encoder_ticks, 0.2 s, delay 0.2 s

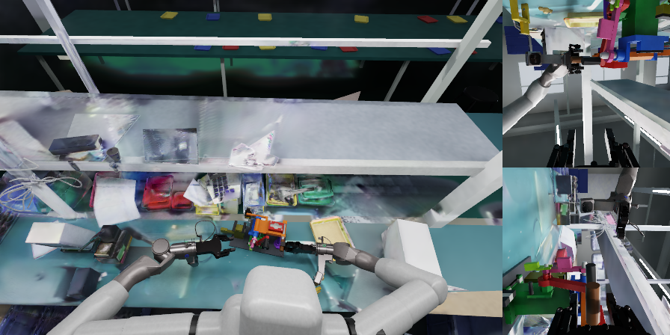R joints 74 64 -120 -96 -51 -29 -52, 335 -83 181, 11 99 -1, -1 1 100, 36. L joints -106 94 129 -120 112 12 47, 304 136 272, 22 -96 -20, 97 22 0, 37. Camera -52 57 1192, 63 0 -77, 2 -100 1
2892,2776,686,960,1464,1716,1453,36,842,3123,3510,678,3325,2183,2579,37

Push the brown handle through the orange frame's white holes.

2884,2814,675,897,1449,1747,1470,36,842,3123,3510,678,3325,2183,2579,38
